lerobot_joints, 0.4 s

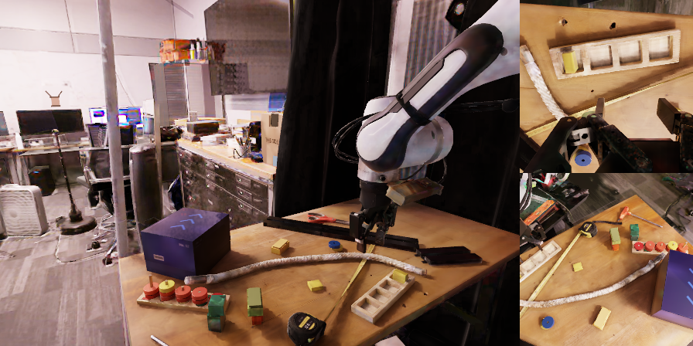R joints -17 -9 -2 -147 0 140 -9, 420 -147 119, 3 0 -100, 19 98 0, 59. Camera 136 475 469, 71 -66 -25, -69 -73 -2
{"j1.pos": -17.2, "j2.pos": -9.1, "j3.pos": -2.2, "j4.pos": -147.5, "j5.pos": -0.2, "j6.pos": 139.9, "j7.pos": -9.0, "grip.pos": 73}

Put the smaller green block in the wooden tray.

{"j1.pos": -9.8, "j2.pos": -2.5, "j3.pos": 9.1, "j4.pos": -139.0, "j5.pos": 0.0, "j6.pos": 136.3, "j7.pos": 24.6, "grip.pos": 74}
